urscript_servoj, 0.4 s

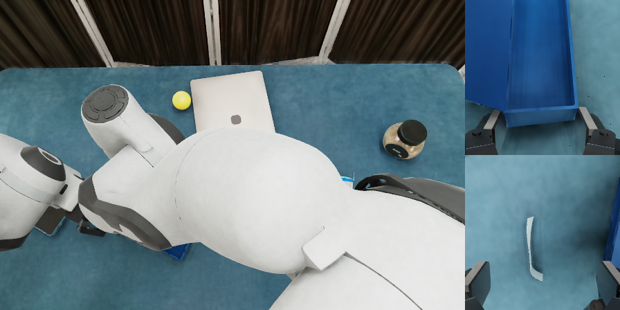R joints 30 22 17 -121 -9 143 112, 394 179 107, -1 3 -100, -97 24 1, 74. L joints 14 15 1 -152 -47 134 127, 309 247 25, -18 -59 -78, -93 37 -7, 49. Camera 160 -38 866, 37 4 -93, 9 -100 -1
servoj([0.5207, 0.3926, 0.2995, -2.1083, -0.1524, 2.4916, 1.9553]) # right
rq_move(32) # right
servoj([0.2524, 0.2604, 0.0213, -2.6603, -0.8204, 2.3340, 2.2168]) # left
rq_move(108) # left

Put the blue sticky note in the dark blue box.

servoj([0.5314, 0.4225, 0.2864, -2.0566, -0.1854, 2.4566, 1.9650]) # right
rq_move(33) # right
rq_move(227) # left
